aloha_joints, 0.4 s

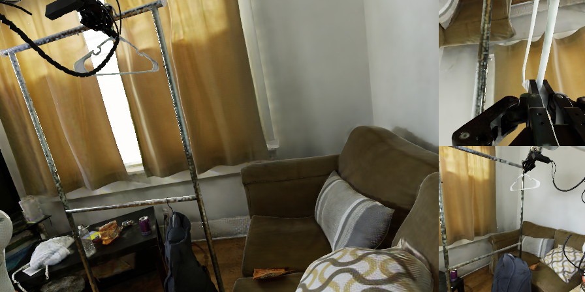R joints 7 -15 -4 -84 -2 114 2, 586 21 1089, 68 3 -73, -2 100 2, 7. Camera -173 -681 858, 86 45 -23, 40 -89 -21
[0.121, -0.264, -0.064, -1.472, -0.041, 1.986, 0.036, 0.08]

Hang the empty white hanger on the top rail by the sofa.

[0.111, 0.087, -0.161, -0.916, 0.135, 1.810, -0.157, 0.00]
